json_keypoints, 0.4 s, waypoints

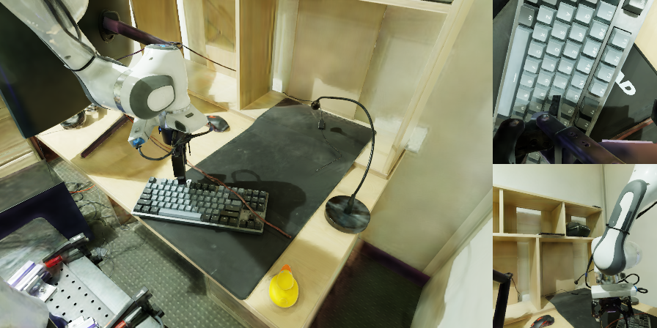R 482 21 70, -7 -5 -100, 73 68 -8, 88. Camera 96 -467 630, 62 43 -66, 58 -82 1
{"arm": {"points": [490.3, 27.5, 189.9, 443.1, -15.7, 74.9, 521.4, 58.1, 65.8]}}

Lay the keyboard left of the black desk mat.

{"arm": {"points": [502.7, -49.1, 183.9, 440.0, -77.2, 71.7, 537.6, -33.1, 58.1]}}
